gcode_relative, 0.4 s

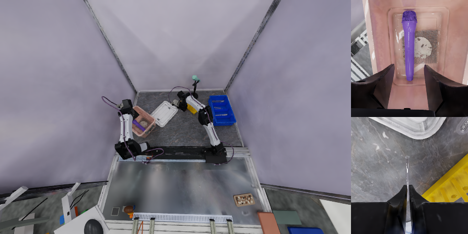R 419 -34 54, 8 23 -97, 98 -22 3, 5. L 247 423 199, 35 45 -82, 78 -63 -1, 50. Camera -164 12 955, 49 4 -87, 1 -100 -4

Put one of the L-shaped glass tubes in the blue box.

T1 G91 G1 X-17.2 Y-71.9 Z51.0 A-0.1 B-2.9 C1.6 S0.0
T2 G91 G1 X0.0 Y0.0 Z0.0 A0.0 B0.0 C0.0 S49.8
